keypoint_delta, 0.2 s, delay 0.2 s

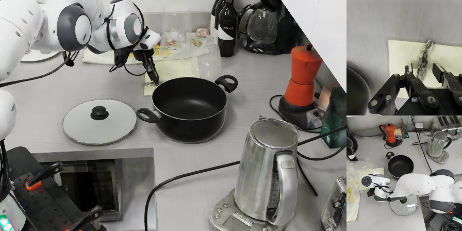R -59 890 1409, 34 94 2, -13 2 99, 45. Camera 911, 0 60 80, 100 0 0

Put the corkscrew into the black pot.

R504504501499501510500498501
